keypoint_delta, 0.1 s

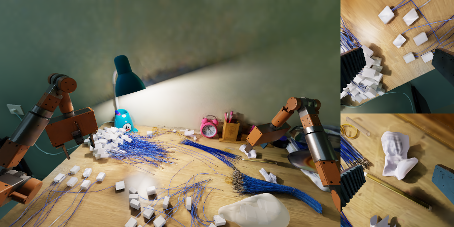R 415 516 619, -10 95 30, 95 0 33, 88. L -363 438 512, 0 100 1, -72 1 -69, 87. Base. Camera 574, 0 47 88, 100 0 0

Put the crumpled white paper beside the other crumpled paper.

R501502503504500501496501497 L500500500497500497503500503 B500500500
